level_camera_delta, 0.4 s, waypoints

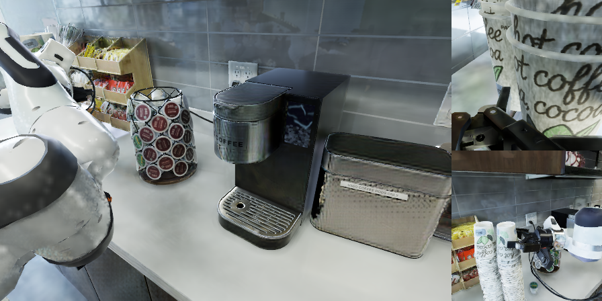R -576 96 808, -58 -17 80, -81 0 -59, 88. Camera 474, -1 48 88, 100 2 0

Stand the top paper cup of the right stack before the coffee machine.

R501500497500500501500
